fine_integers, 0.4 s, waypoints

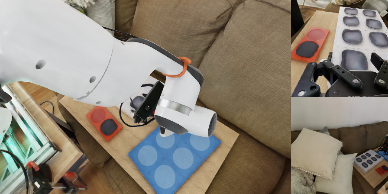R 432 -230 300, -13 85 -50, 98 18 6, 87. Camera 278 -518 880, 30 42 -86, 70 -71 -11
43198,-23038,29974,-13983,-17364,-8664,8682

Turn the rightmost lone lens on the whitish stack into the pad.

44498,-23099,28229,-14542,-16716,-8401,8741
